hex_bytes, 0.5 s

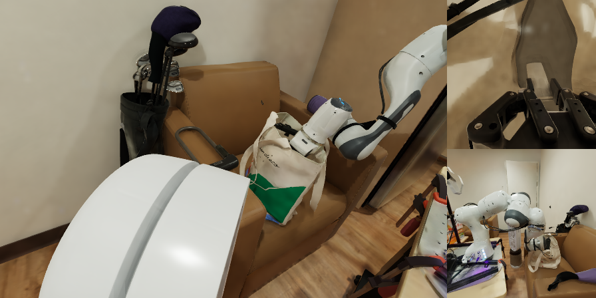R 250 576 634, -38 92 4, 92 38 7, 30. Camera 486, 5 59 80, 100 -9 0

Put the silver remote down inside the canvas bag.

82D81B8367C78397A8E3F
